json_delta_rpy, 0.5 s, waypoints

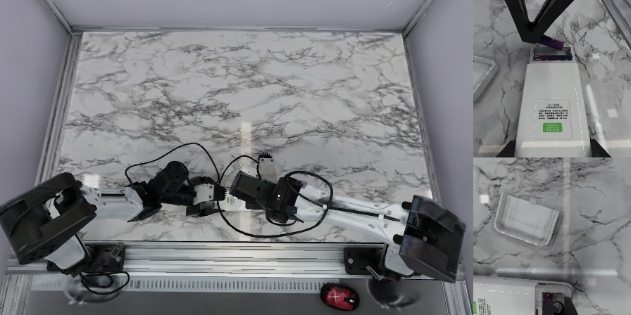R 177 -69 44, 29 11 -95, 0 -99 -12, 9. L 160 41 13, -3 -85 -53, -100 3 0, 55. Camera 20 -7 863, 30 0 -95, 1 -100 0

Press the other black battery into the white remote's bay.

{"right": {"position": {"x": -6.0, "y": -0.1, "z": -12.0}, "rotation": {"roll": -0.5, "pitch": 0.4, "yaw": 0.1}, "grip": 0.04}, "left": {"position": {"x": -0.3, "y": 0.4, "z": 0.6}, "rotation": {"roll": -0.4, "pitch": -0.4, "yaw": 0.0}, "grip": 0.52}}
